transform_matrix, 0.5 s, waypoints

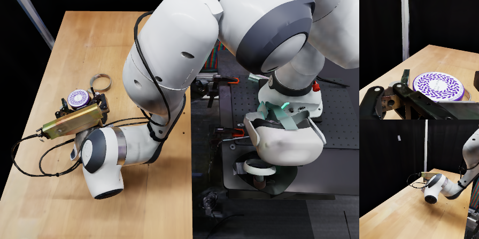R 664 101 143, 50 -86 -9, -87 -50 2, 88. Camera 320 480 745, 3 -46 -89, -100 -7 0
matrix: 0.065 -0.866 0.495 0.664 -0.066 -0.499 -0.864 0.101 0.996 0.023 -0.090 0.143; gripper: 0.088

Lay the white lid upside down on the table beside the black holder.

matrix: -0.051 -0.870 0.490 0.668 0.099 -0.492 -0.865 0.103 0.994 0.004 0.111 0.135
